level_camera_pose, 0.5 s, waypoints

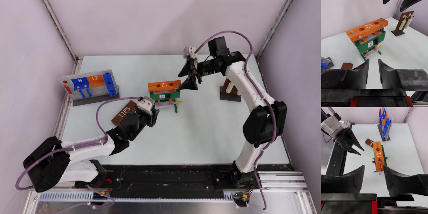R 76 685 536, -92 38 1, 1 0 100, 62. L -39 788 456, 52 17 84, 85 0 -53, 28. Camera 960, -1 86 51, 100 1 0
R519671384408538501501500600062 L490697364552517584585500447028

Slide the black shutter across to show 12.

R539668368415529544545498589062 L503698367504526596600499496028
